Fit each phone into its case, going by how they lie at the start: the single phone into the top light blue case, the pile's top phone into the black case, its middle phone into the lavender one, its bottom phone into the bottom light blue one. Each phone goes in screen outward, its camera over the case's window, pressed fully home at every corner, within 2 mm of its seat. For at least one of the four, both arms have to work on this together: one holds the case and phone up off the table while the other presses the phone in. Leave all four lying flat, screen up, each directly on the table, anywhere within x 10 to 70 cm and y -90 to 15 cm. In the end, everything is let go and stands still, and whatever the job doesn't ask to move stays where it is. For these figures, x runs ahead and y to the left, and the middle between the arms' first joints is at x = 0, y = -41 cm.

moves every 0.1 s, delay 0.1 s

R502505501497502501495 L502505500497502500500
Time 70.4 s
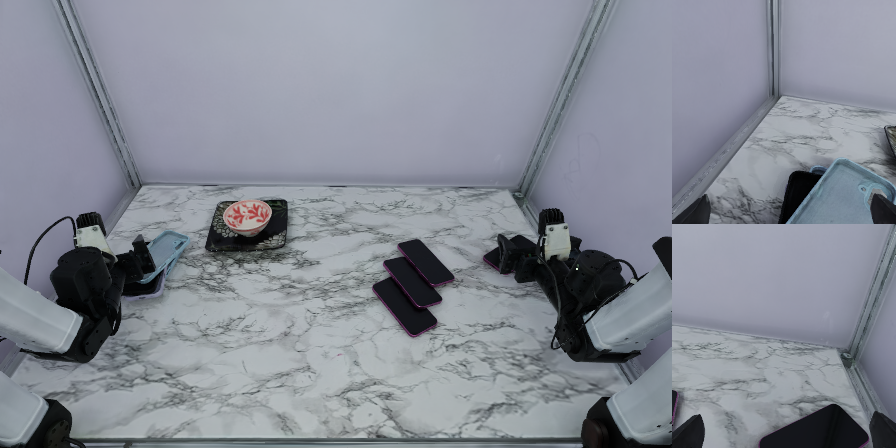C540 R600626395492501600599490508095 L390629386468510594594496532094

R504509501494504502495 L504509500493504500500
R503507503494505503500 L503505501492505501500
R501500505495506504500 L502497502493505500500
R502497508493510507500 L502492505491508501500
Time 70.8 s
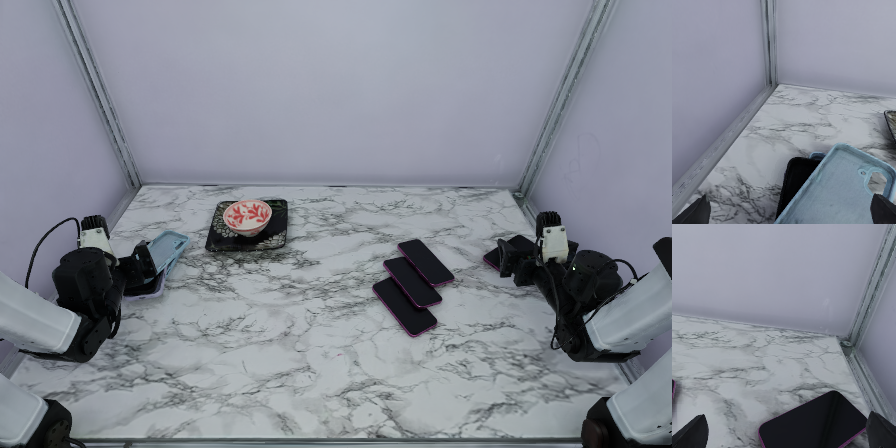C540 R600630395494508600599491507090 L391632386470516594595498530094

R505496512491513509500 L505494507488511501500
R508500514487517511500 L508500507482514502500
R511508514483520512500 L510508505478517502500
R512515512480521512500 L512512504475518502500
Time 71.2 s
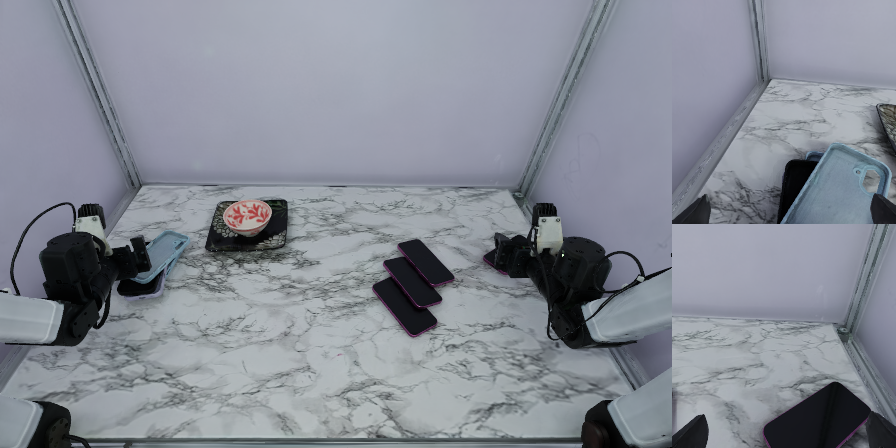C540 R599629398502516599600498498090 L390629388478525594597501523094

R513517510479521512500 L512514502474519502500
R513517508479522512500 L514514500473519502500
R513516507480522512500 L513512498474519502500
R511517506480522512500 L513511497474519502500
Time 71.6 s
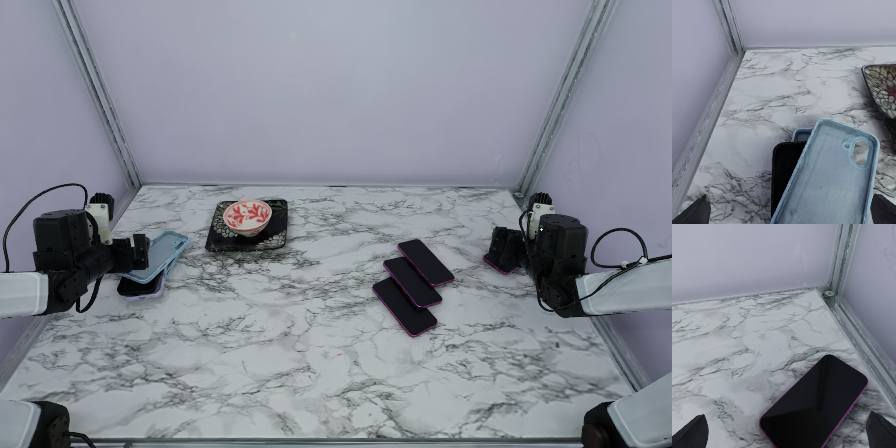C540 R601633402516535592598506481090 L392631391491546588600505508094

R511521505479522512500 L512513496474519501500
R511524503477522512500 L511516495473519501500
R511523502477521512500 L511516493473519501500
R510521502478521512500 L510513492474519501500
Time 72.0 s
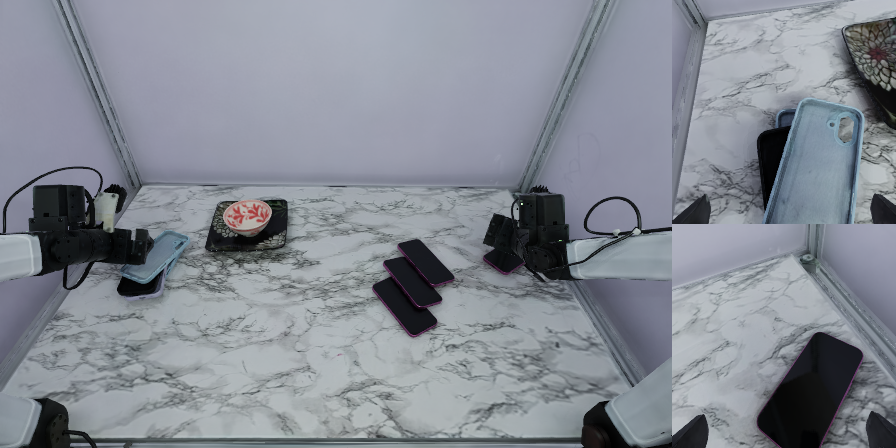C540 R603637406527556578591512460090 L394633393505567574599506489094

R509520501478521511500 L510511492475519501500
R510520499478522511500 L510511488477517500500
R511519498478522510500 L510511484478516500500
R511518496477522510500 L508508485483512499500
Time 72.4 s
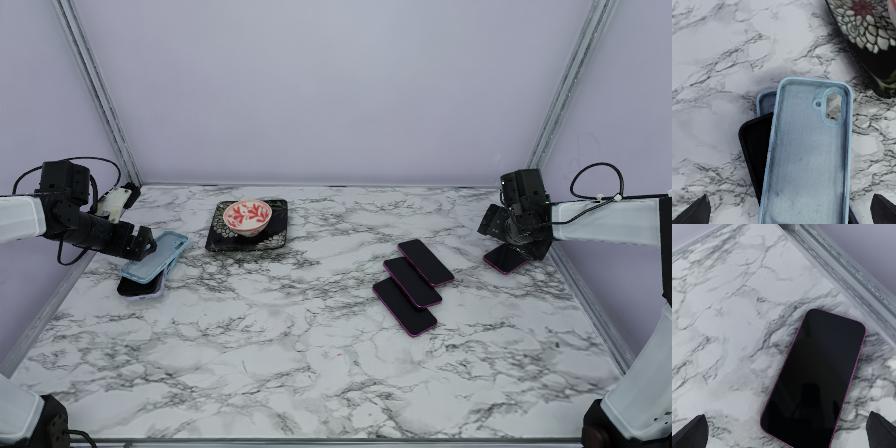C540 R603641409531571563583513445090 L396635394513580559597504475094

R512518495477522510500 L506504491489509499500
R512517493477521510500 L505502497494505499500
R510517490477520511500 L505501501498503499500
R507516485478518510500 L505501503
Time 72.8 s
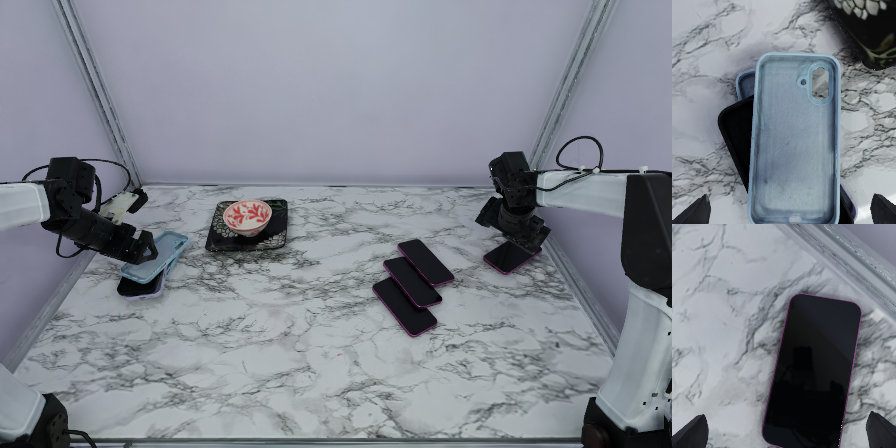C540 R605645413533584543570508429090 L397638392516586549595500468094

R505514480479517510500 L505501504
R503510482483513507500 L504503504
R503507487488509505500 L505504503
R503505493493506503500 L505503503
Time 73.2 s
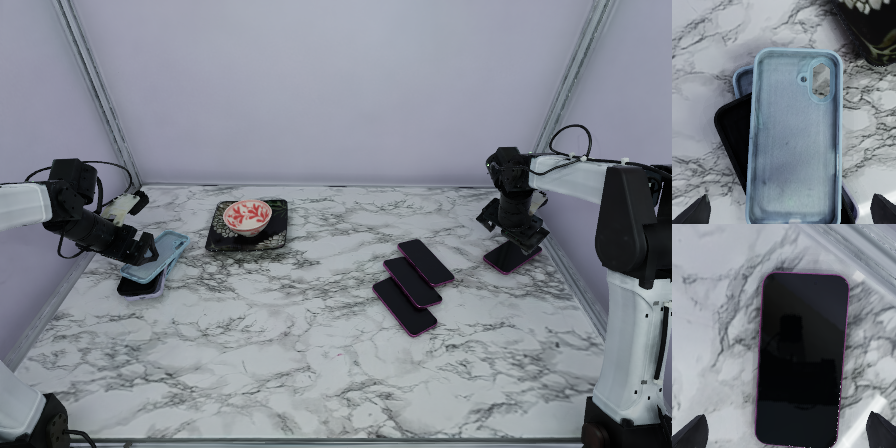C540 R606649411531592525560501420090 L397639392516586548595500468094

R504505497496504501500 L505502501500502499500
R504504498498503501500 L505503500
R505504500498503500500 L505503499
R505504501 L505502499
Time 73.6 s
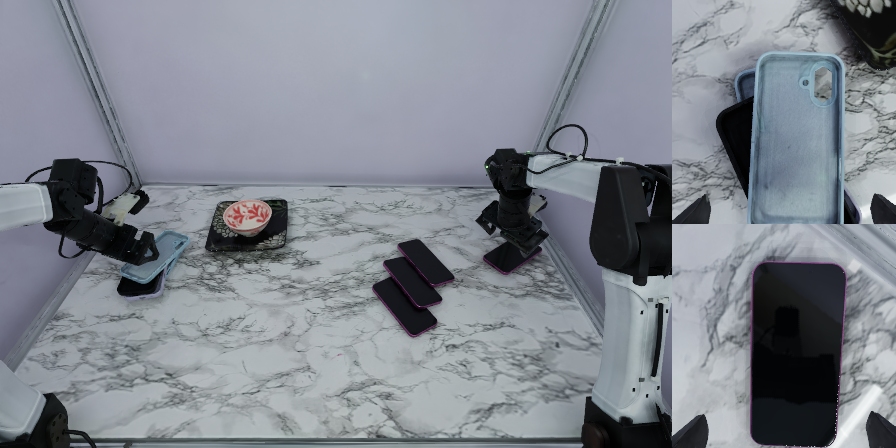C540 R606650411530593521558500419090 L397639393516586549595500468094

R505506500 L505502499
R505507500 L505501499
R504504500 L505501499
R505503499 L503501499
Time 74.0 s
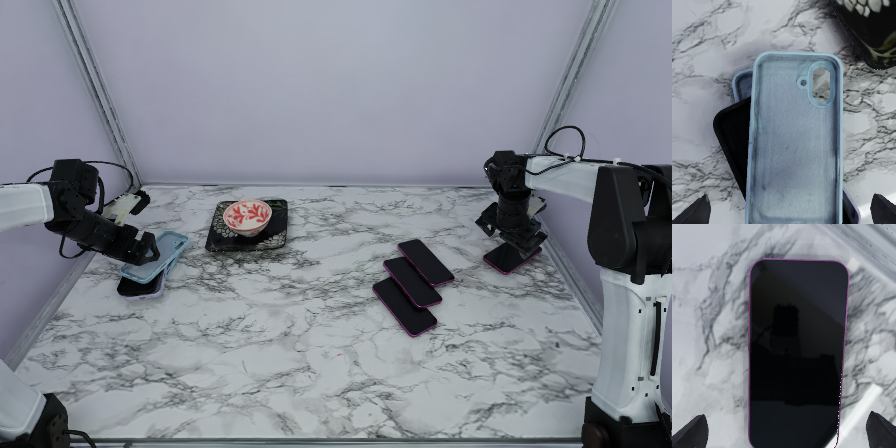C540 R606652411530593520558499418090 L397640393517586548595500467094

R504503498 L502501499
R504503498
R505503497
R505503497
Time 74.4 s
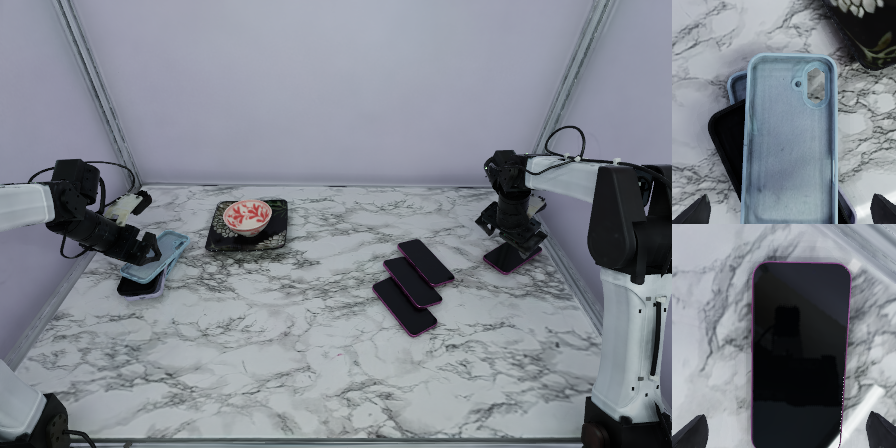C540 R606652411530593521558500418090 L398640393518586548594499466094

R504503497
R503503497
R501502498
R500501498
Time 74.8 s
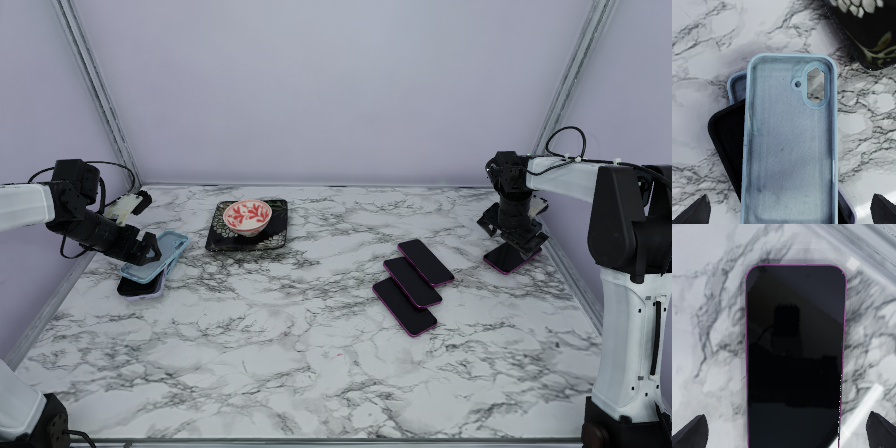C540 R607652411530593520556499417090 L398640393518586548594499466094

hold
hold
hold
hold
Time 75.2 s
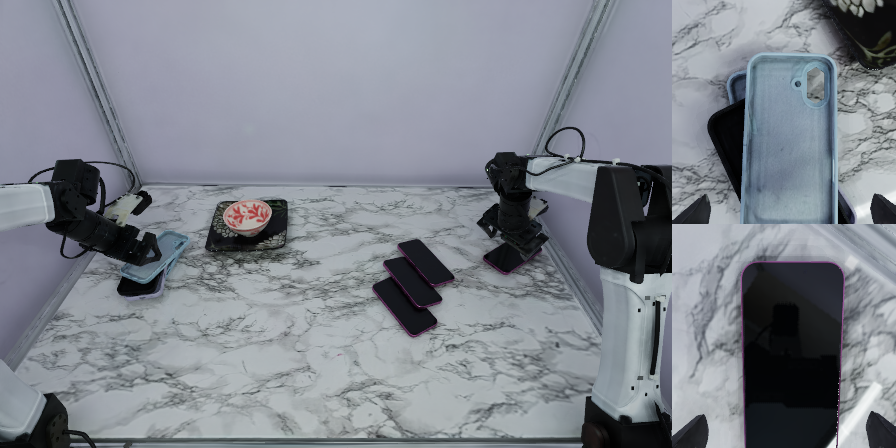C540 R607653411530593519556499417090 L398640393518586548594499466094

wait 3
R503501503 L501502505
R506503505 L502504509501501500500
R510506507 L504507514501502500500
R513508509 L505506520503503501500
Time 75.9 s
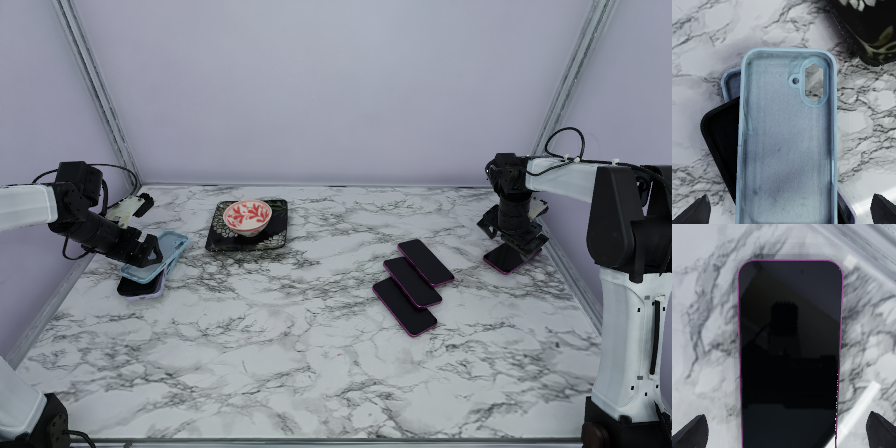C540 R607654410531594518555498417090 L399642393518587546594498466094

R513507511 L505503523504503501500
R511505512503499500500 L504498525506503501500
R508504512503498500500 L502494525507502501500
R505503511504498500500 L501492524508502501500
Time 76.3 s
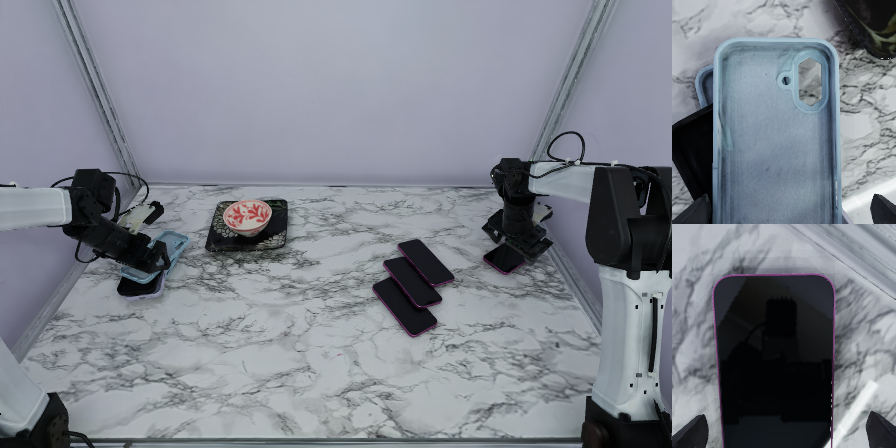C540 R611657411531594515554496416090 L401648395520588542593497463094

R504503511503498500500 L501493521507501501500
R503504510503498500500 L500494519507501500500
R503506508 L500494518507501500500
R503506507 L499495516506500500500
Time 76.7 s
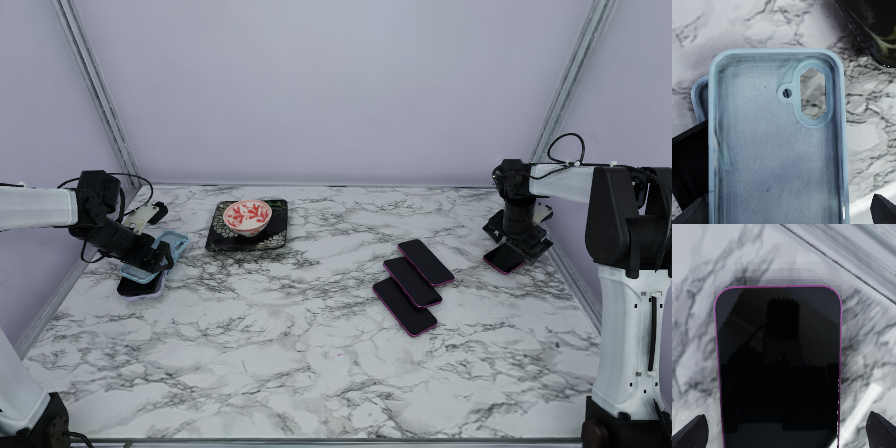C540 R612658412531594517554497416090 L401650397520588543593497462094

R502506505 L499496514505500500500
R502507503 L499498511504500500500
R501507502 L499497510504500500500
R501507500 L499495509504500500500
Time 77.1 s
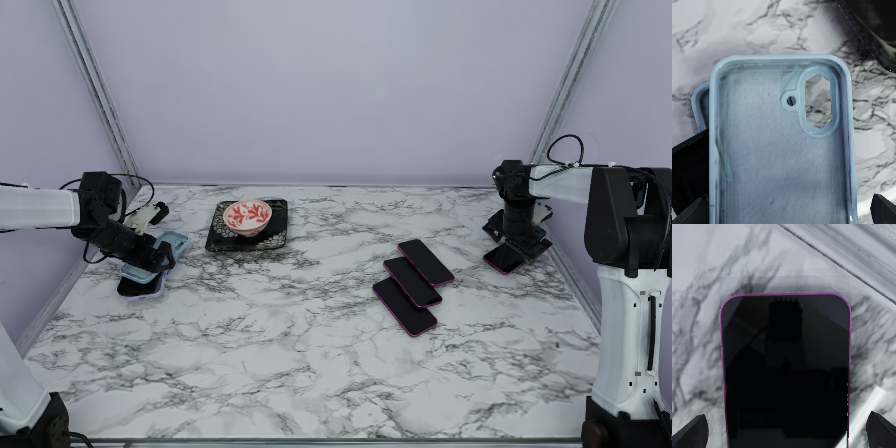C540 R613659413531593518554498416090 L401651398520588544592498462094

R501505500 L499495508504500500500
R501505500 L499495508504500500500
R501505499 L499495507504500500500
R501505499 L499495507503500500500
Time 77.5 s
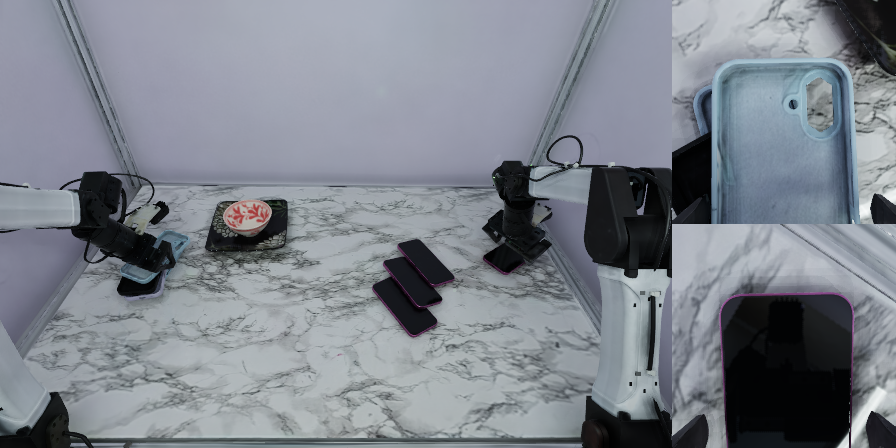C540 R613660414531593519554499416090 L401651399520587545592498462094

R501504500 L499496506
R501502501 L500497504
L499497504
L499497503
